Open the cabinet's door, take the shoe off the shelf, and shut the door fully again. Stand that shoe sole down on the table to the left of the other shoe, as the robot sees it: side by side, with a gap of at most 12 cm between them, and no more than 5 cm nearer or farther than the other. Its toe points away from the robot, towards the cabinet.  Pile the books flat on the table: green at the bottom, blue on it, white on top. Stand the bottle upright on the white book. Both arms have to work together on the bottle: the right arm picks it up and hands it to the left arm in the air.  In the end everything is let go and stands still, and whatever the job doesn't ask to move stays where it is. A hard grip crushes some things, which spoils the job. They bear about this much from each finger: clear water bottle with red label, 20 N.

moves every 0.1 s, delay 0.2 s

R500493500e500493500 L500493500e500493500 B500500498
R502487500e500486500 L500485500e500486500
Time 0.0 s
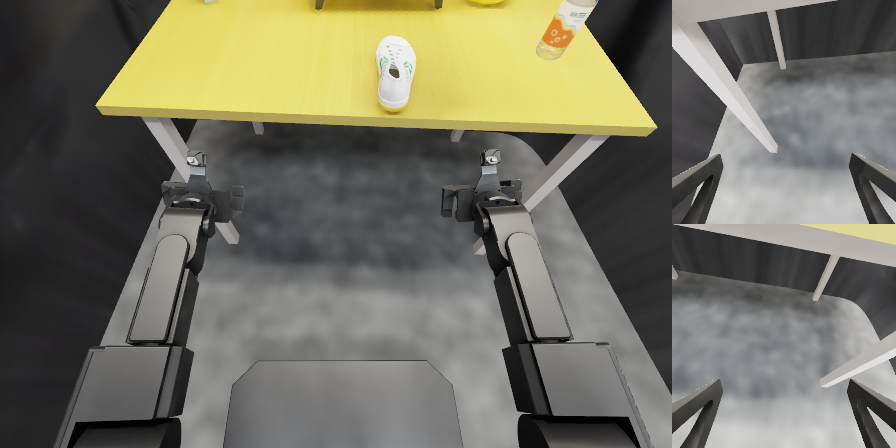C560 R574630348509555583599484500099e581604231 L434630347487555583599516504099e431604230

R502480499e500479500 L500479500e500479500
R501475499e500473500 L500473501e500473500
R500470499e500469500 L500469500e500469501
R500467499e500465500 L500465500e500465500
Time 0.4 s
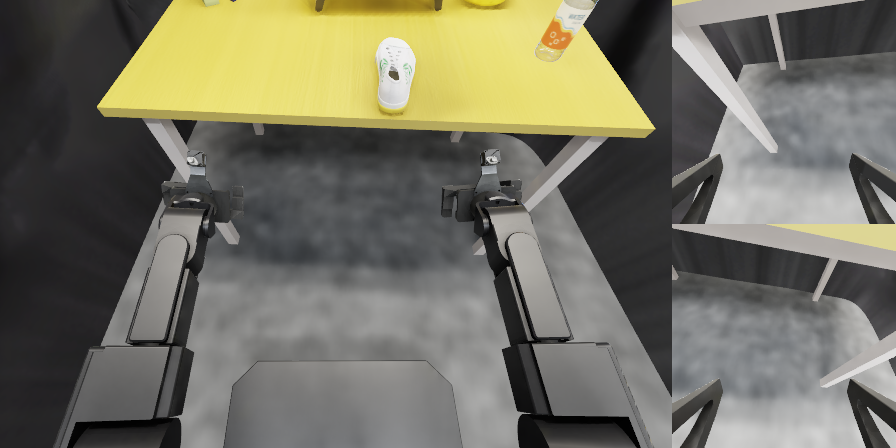C560 R574630348509555583599484500099e581604231 L434630347487555583599516504099e431604230

R501462500e500462500 L500461501e500461500
R500461500e499458500 L501457502e501458500
R501460500e499454500 L501457501e501454500
R502460501e499450500 L500457501e501450500
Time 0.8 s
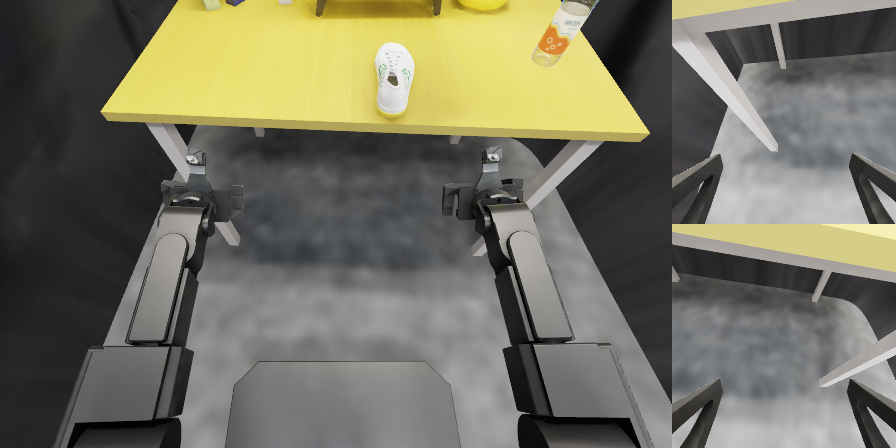C561 R576633350509556583599485500099e583609233 L437634348488556582599516504099e433609231

R503460501e499446500 L500456502e502446500
R504459501e499442500 L500457502e504443499
R503458502e497438500 L501457501e505439499
R503458502e496435499 L501457501e506435499
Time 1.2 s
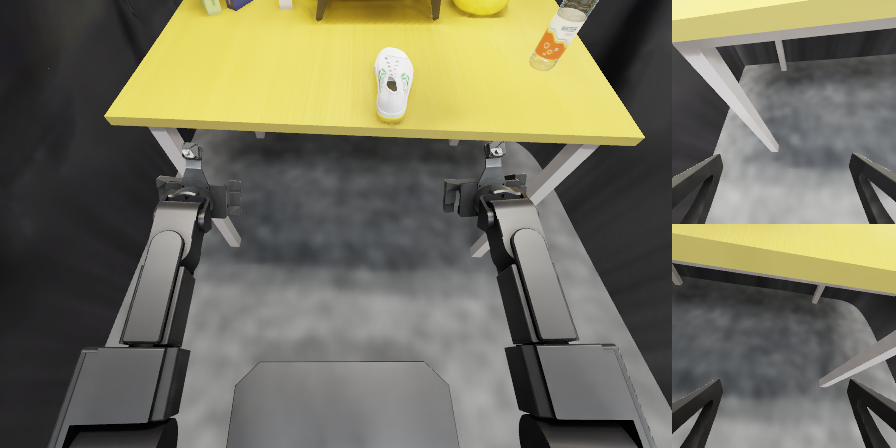C559 R571625354509556582599485499099e578605238 L432626353488556582599516504099e427605237

R503465502e494438499 L501463502e507439498
R504472502e494441498 L501470502e509442498
R504471501e493438498 L501469502e509439498
R504474500e493441498 L500472501e509442498
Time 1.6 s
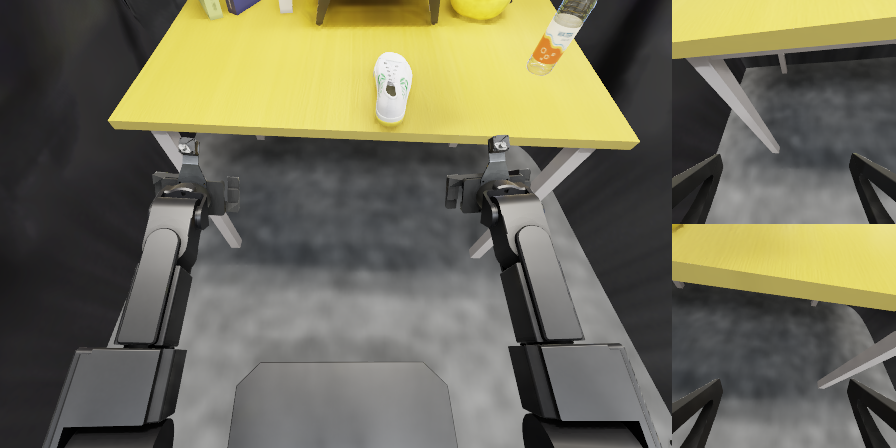C560 R573623350508555583599485500099e581605233 L433624348487555582599516504099e428605232

R504470501e493437498 L501468501e509438498
R504473501e493440498 L500471501e509441498
R504469501e493436498 L501467501e509437498
R504472501e493439498 L500470501e509440498
